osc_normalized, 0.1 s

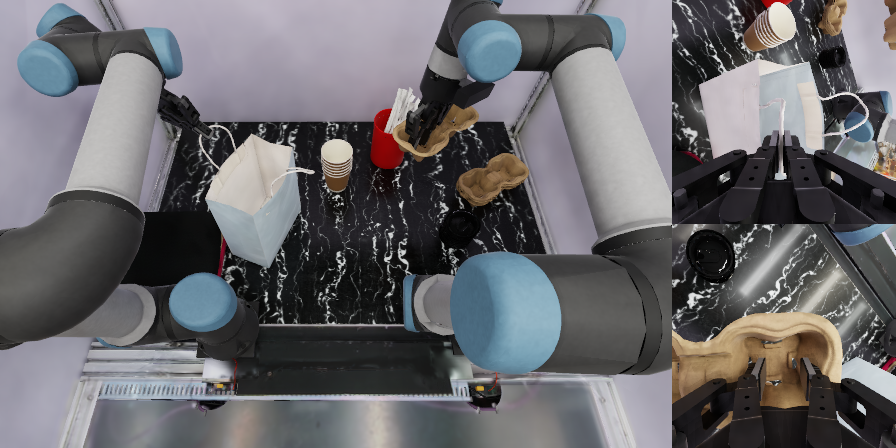R 303 -139 345, -17 18 -97, -65 72 25, 32. L 328 320 353, -15 -67 -73, -41 -63 66, 4. Camera -263 40 941, 52 0 -86, -1 -100 0

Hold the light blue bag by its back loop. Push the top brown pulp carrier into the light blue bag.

[-0.080, 0.154, 0.028, -0.001, -0.002, 0.078, -0.08, 0.000, 0.000, 0.000, 0.000, 0.000, 0.000, 1.00]
